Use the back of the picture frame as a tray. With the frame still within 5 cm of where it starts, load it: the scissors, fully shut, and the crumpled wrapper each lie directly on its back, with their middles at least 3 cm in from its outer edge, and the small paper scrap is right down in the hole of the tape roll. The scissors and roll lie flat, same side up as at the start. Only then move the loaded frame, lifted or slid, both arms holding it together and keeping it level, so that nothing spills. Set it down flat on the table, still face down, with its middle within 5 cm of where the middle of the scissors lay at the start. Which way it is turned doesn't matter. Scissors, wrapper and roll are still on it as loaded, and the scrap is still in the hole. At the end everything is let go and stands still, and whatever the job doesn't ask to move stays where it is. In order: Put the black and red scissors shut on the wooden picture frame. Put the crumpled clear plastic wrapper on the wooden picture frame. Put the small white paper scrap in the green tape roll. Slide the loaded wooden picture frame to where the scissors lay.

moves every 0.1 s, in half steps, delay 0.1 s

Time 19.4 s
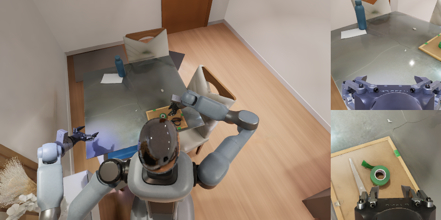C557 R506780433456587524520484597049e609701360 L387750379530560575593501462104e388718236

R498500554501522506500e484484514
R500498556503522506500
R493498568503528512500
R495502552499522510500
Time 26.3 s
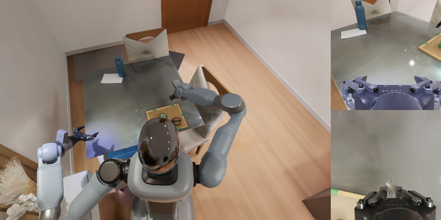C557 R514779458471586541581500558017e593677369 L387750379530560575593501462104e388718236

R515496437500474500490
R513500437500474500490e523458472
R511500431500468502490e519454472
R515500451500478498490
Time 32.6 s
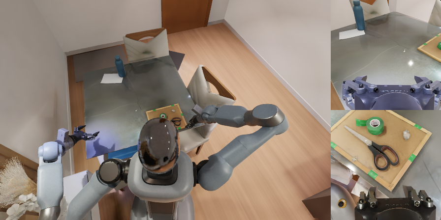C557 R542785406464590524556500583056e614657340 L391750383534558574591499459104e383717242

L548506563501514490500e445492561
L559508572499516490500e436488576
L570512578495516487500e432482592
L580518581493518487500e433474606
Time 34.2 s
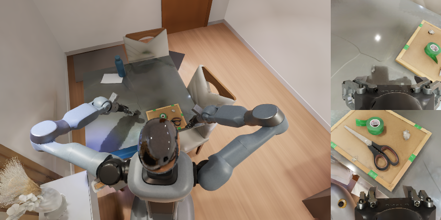C557 R542785406464590524556500583056e614657340 L443780432544583535577486437104e368679334

L486530535495498526500e555444570
L481522532498498524500e551452556
L481514528500498520500e544462543
L484508522501498514500e533472530
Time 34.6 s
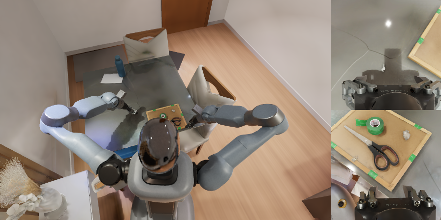C557 R542785406464590524556500583056e614657340 L440786438528590533579498439104e378669347

L489504513501498508500e518484516
L493500507e508494505
hold
hold
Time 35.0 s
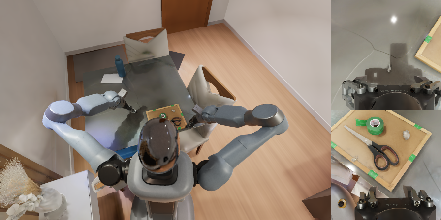C557 R542785406464590524556500583056e614657340 L439786439526590534579500439104e381666350

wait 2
L503510506500506500494
L507520511500510500494
L505528513500512500488
L503520508500508500488e531486527
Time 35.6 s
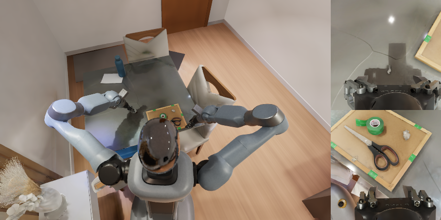C557 R542785406464590524556500583056e614657340 L440790441528590533575500434094e384666354

L503520508500508500488e535484528
L503522510500510502488
L503528512498510502488
L501518506498506500488
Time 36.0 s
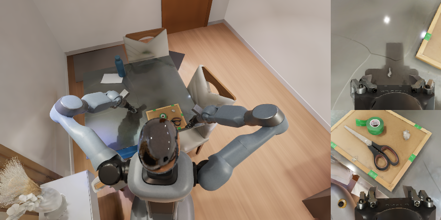C557 R542785406464590524556500583056e614657340 L442794443530590530571500429078e388666358

L503516508500502500488
L507522509500500500488
L508522505500500500488
L504512504500500500488
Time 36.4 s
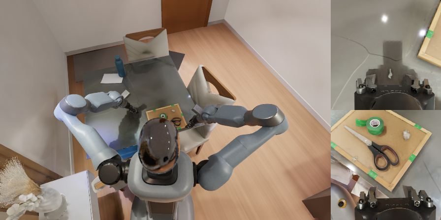C557 R542785406464590524556500583056e614657340 L442797444530590530570500429064e390668361

L504508504500500500488e511496509
L504504502500500500488e511496507
L498502498500500500488
L498500500500500500488
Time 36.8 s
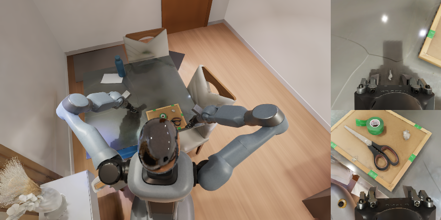C557 R542785406464590524556500583056e614657340 L443798445530590530570500429048e392668362

L498500500500500500488
L498502498500500500488
L500502498500500500488
L500500500500500500488
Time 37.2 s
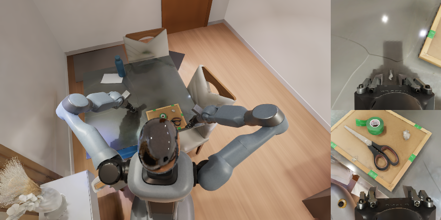C557 R542785406464590524556500583056e614657340 L443798445530590530570500429030e392668362

L500500500500500500488
L500500500500500500488
L500500500500500500488
L500500500500500500489
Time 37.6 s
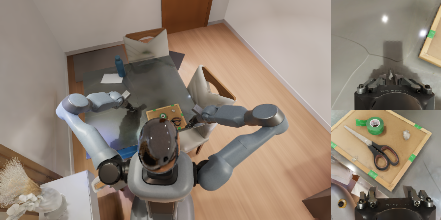C557 R542785406464590524556500583056e614657340 L443798445530590530570500429015e392668362

L500500500500500500491
L500500500500500500493
L500500500500500500494
L500500500500500500495
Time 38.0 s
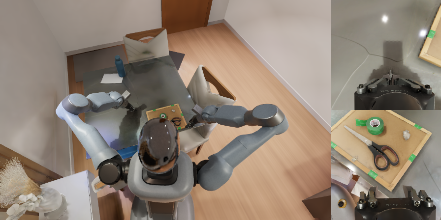C557 R542785406464590524556500583056e614657340 L443798445530590530570500429007e392668362

L500500500500500500495
L500500500500500500495
L500488498500500500504
L502476498
L504470500
L504480498
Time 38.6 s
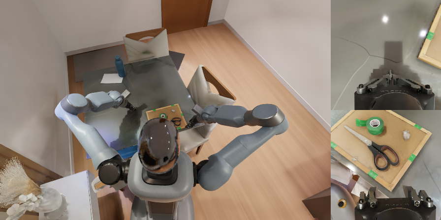C557 R542785406464590524556500583056e614657340 L443794445530590531570501429007e391666361

L508480497
L513478493
L515472495e513474495
L515472495e514470497
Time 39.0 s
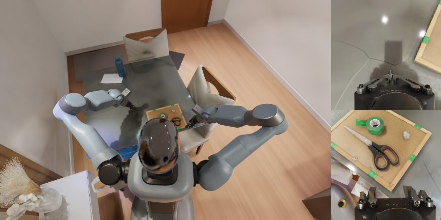C557 R542785406464590524556500583056e614657340 L445790444530590530571500429007e391663359

L515474495
L515476493
L515476493
L517474496
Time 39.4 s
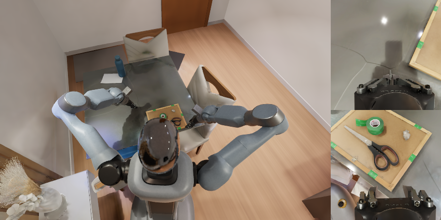C557 R542785406464590524556500583056e614657340 L448785443530590530571500429007e393658358

L512484497e514480499
L506494499e514486503
hold
hold
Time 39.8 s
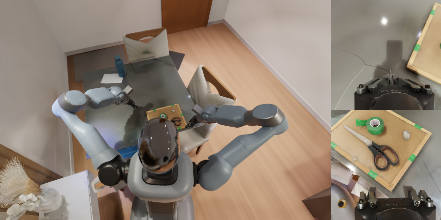C557 R542785406464590524556500583056e614657340 L449783443530590531570501429007e395656358

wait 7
L512500497500506502500
L523500492498510502500
L527498493500512502500
L525500493500510504500
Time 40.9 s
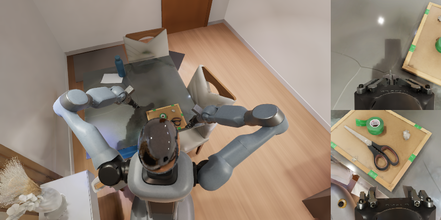C557 R542785406464590524556500583056e614657340 L453783442531591528566501425007e398655360

L529500491498510504500e533484513
L531500489498512504500e535484516
L525500493500512504500
L523500494500512504500
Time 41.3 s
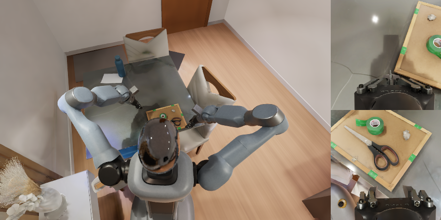C557 R542785406464590524556500583056e614657340 L459783439531592524559501419006e403653362

L527500493500512502500
L529500493500512502500
L523500494500510502500e527490509
L523500494500510502500e529490509
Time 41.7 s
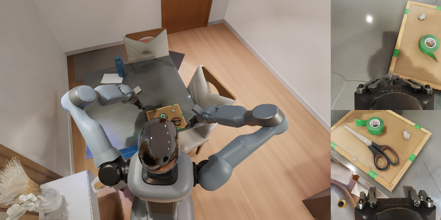C557 R542785406464590524556500583056e614657340 L464783438531592521553502415006e407652363

L521500494500510504500
L525500495500510504500
L527498493498510504500
L527500493498512504500
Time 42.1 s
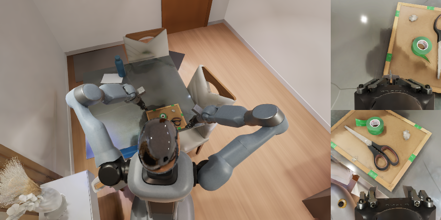C557 R542785406464590524556500583056e614657340 L469783436531593518547502412006e412650365

L527500495500512504500
L523500496500510502500
L523500494500510502500
L525500495500510502500
